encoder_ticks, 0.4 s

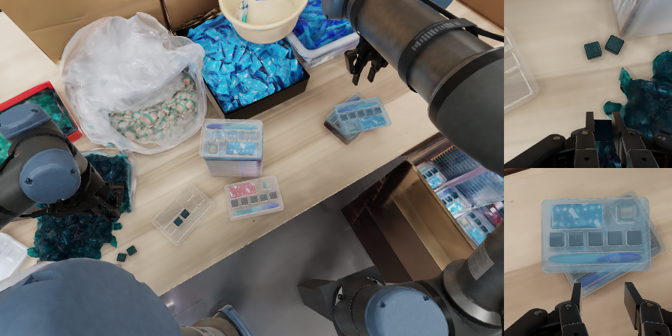R joints -100 -116 -84 -87 89 -185, 548 -461 132, -28 3 -96, 10 99 0, 40. L joints -68 -103 -114 -74 98 199, 416 296 66, -37 0 -93, -2 100 0, 18. Camera 165 0 760, 34 -11 -93, -33 -95 0
914,727,1096,1062,3061,-52,40,1279,881,749,1208,3160,4310,18

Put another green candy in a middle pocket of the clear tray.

914,727,1096,1062,3061,-52,40,1177,927,696,1203,3048,4029,9
